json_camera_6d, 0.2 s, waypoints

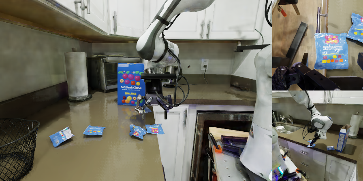R 76 122 601, 0 95 -30, -100 0 0, 89. Camera 289, 1 -97 -23
{"arm": {"position": [0.076, 0.122, 0.601], "rotation": [0.001, -0.298, -0.955, -1.000, -0.005, 0.000], "gripper": 0.089}}

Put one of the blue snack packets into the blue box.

{"arm": {"position": [0.075, 0.141, 0.602], "rotation": [0.001, -0.274, -0.962, -1.000, -0.007, 0.001], "gripper": 0.089}}
